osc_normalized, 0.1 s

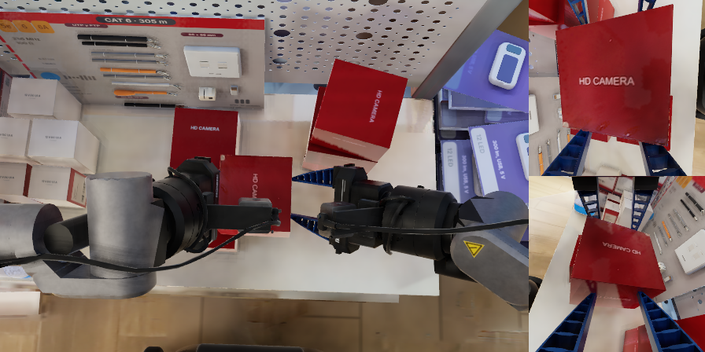R 327 -54 183, 20 82 -53, 94 0 35, 51. L 327 68 187, 32 -28 -90, -94 0 -33, 51. Camera 198 -8 994, 19 1 -98, 4 -100 0

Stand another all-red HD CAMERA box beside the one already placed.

[-0.012, -0.028, -0.019, 0.031, 0.001, 0.015, 0.01, -0.012, -0.028, -0.016, 0.026, -0.005, 0.009, 0.02]
